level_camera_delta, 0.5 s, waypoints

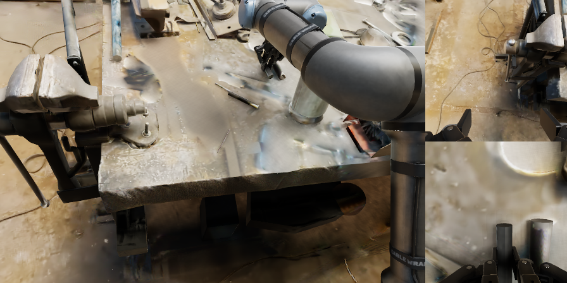R 289 675 827, 0 100 0, 96 0 29, 20. L -438 330 178, -11 89 45, 95 -3 30, 87. Camera 699, 12 81 58, 99 -14 0

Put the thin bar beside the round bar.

R500508500500500500480 L500500500500500500501
